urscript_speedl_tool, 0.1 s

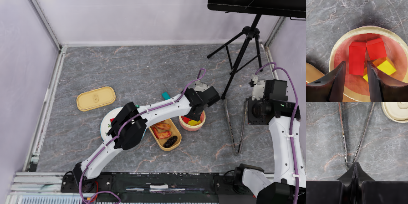R 348 813 379, 1 88 47, 100 0 -1, 0. L 131 925 462, 5 87 49, 93 14 -34, 32. Camera 969, -3 87 49, 100 3 0

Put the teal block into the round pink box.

speedl(in_tool([0.000, 0.000, 0.000, 0.00, 0.00, 0.00]), a=5) # right
rq_move(255) # right
speedl(in_tool([0.118, -0.068, -0.160, -0.13, -0.05, 0.13]), a=5) # left
rq_move(159) # left
